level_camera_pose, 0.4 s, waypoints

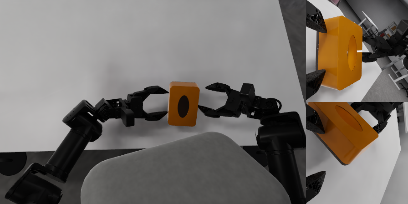R 197 795 268, -75 53 39, 45 -1 89, 82. L 60 791 242, 94 29 18, -3 60 -80, 79. Camera 885, 0 96 29, 100 0 0
R549699317425553539545499589082 L515698311594529518497560420079

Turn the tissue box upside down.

R542692319420550533538500592080 L515691310597512523499590457076
